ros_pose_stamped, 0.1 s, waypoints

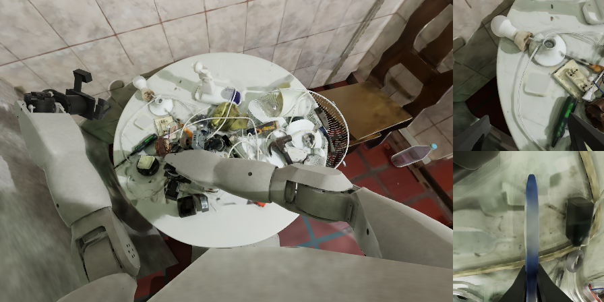R 383 232 31, 4 10 -99, 27 96 11, 8. L 590 484 248, 56 -24 -79, -40 -92 0, 72. Base. Head 0 69. Camera 160 58 914, 35 -1 -94, -1 -100 0
right_pose: {position: {x: 0.3834, y: 0.2320, z: 0.0306}, orientation: {x: 0.137, y: 0.989, z: 0.052, w: 0.013}}
right_gripper: {position: 0.0084}
left_pose: {position: {x: 0.5900, y: 0.4842, z: 0.2479}, orientation: {x: 0.927, y: -0.192, z: 0.316, w: 0.065}}
left_gripper: {position: 0.0719}
base: {forward: 0.0000, left: 0.0000, turn_left: 0.000}
head: {pan: 0.000, tilt: 1.206}

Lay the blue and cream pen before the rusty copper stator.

right_pose: {position: {x: 0.3894, y: 0.2279, z: 0.0206}, orientation: {x: 0.139, y: 0.988, z: 0.056, w: 0.017}}
right_gripper: {position: 0.0038}
left_pose: {position: {x: 0.5900, y: 0.4835, z: 0.2478}, orientation: {x: 0.927, y: -0.194, z: 0.316, w: 0.066}}
left_gripper: {position: 0.0724}
base: {forward: 0.0000, left: 0.0001, turn_left: 0.000}
